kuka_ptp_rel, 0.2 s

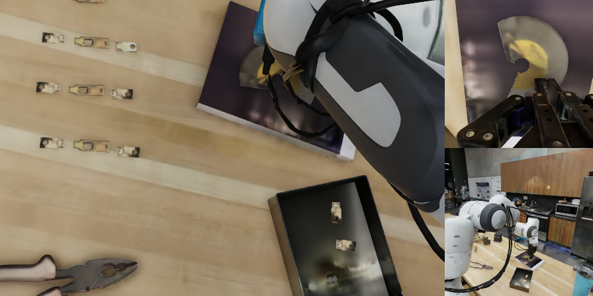R joints -14 16 5 -113 -1 130 100, 599 -101 35, 1 0 -100, 95 -31 1, 11. Camera 297 206 695, 27 -27 -92, -7 -96 26

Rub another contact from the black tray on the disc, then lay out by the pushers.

PTP_REL {A1 -0.95, A2 -0.43, A3 -0.51, A4 -0.58, A5 -0.21, A6 0.39, A7 -2.15}
GRIP(0.0)
